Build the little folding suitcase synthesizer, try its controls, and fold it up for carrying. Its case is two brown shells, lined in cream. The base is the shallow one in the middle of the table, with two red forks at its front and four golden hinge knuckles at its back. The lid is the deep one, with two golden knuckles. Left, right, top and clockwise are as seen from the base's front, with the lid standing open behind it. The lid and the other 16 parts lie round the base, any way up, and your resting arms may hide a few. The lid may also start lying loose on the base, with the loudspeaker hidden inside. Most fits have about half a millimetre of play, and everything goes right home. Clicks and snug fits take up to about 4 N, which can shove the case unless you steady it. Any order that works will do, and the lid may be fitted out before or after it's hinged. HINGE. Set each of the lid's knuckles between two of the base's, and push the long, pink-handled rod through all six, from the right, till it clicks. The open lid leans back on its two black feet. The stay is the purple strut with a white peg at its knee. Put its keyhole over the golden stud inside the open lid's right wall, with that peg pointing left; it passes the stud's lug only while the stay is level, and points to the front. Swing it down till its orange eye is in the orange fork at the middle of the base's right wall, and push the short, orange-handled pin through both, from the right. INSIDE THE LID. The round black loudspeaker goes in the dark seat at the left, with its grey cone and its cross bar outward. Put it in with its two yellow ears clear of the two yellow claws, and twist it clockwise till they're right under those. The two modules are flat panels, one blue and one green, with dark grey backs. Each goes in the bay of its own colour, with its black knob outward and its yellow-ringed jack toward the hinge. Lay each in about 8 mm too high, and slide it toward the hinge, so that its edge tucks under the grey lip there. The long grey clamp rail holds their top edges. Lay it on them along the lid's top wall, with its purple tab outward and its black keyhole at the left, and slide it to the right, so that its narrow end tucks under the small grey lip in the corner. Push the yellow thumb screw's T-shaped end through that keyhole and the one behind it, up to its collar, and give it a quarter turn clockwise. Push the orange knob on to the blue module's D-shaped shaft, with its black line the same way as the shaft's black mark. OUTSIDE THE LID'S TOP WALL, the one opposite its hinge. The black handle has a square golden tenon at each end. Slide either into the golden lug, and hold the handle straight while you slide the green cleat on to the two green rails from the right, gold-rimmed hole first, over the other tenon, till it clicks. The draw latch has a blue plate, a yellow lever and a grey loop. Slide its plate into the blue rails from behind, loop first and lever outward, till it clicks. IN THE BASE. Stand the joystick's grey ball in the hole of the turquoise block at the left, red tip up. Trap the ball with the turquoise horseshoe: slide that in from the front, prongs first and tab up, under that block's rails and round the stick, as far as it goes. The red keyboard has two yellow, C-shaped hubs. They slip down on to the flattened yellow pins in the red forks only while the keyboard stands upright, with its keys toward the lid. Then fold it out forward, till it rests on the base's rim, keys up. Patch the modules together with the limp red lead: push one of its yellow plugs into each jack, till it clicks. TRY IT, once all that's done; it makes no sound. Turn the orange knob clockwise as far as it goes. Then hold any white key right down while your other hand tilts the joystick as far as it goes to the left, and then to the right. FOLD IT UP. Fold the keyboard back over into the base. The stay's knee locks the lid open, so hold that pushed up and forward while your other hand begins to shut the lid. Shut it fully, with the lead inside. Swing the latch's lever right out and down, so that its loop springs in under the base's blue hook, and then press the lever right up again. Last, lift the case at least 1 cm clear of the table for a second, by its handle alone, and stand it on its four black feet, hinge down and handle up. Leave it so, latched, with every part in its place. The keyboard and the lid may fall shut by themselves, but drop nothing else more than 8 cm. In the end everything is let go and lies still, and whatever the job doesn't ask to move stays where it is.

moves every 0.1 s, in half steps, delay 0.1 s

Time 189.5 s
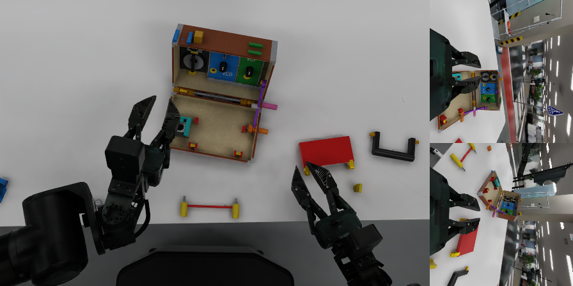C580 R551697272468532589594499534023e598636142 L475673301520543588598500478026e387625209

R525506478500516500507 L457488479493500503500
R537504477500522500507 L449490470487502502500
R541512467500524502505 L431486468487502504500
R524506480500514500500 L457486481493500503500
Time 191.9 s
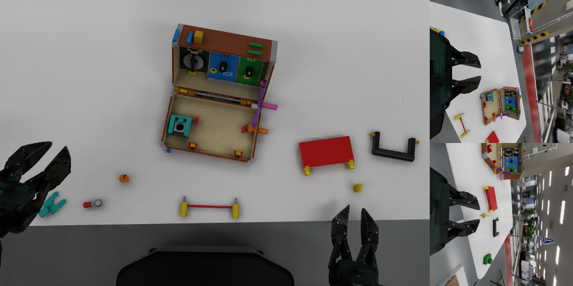C580 R581705250523532592597501475031e579634123 L432665277521570568596498472026e366581178

Re509498504 Le502490502
Le502490502
L498502498
hold
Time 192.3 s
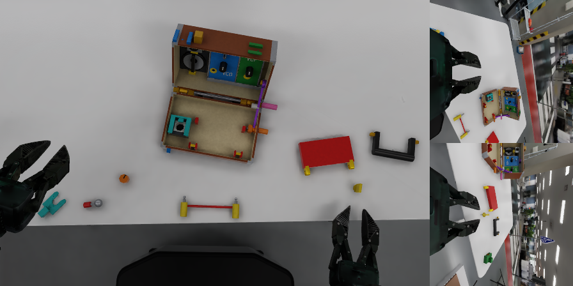C580 R581705250524532592597501475031e580634123 L432665277521570568596499472026e366580178

hold
hold
hold
hold
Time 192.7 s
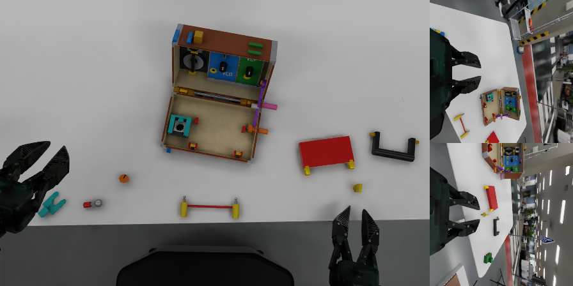C580 R581705250524532592597500475031e580634123 L432665277521571568596499472026e366580178

hold
R503504517
R506510532
R508508534
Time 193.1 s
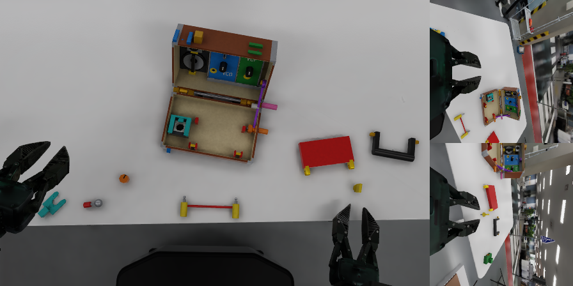C580 R582706253524532592597500475031e580635125 L432665277521571568596499472026e366580178

R505508527
R504506521500502500500
R503504517
R502504513
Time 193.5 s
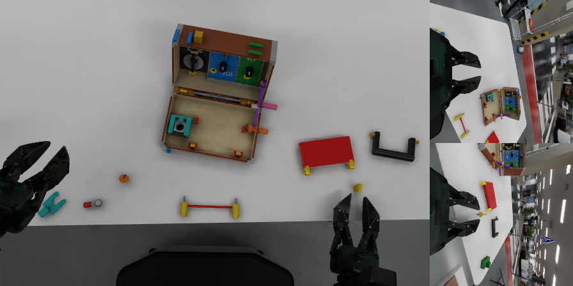C580 R583707258525532592597500474031e580638128 L432665277521571568596499472026e366580178

R504506513
R503506515
R503506515
R500504508
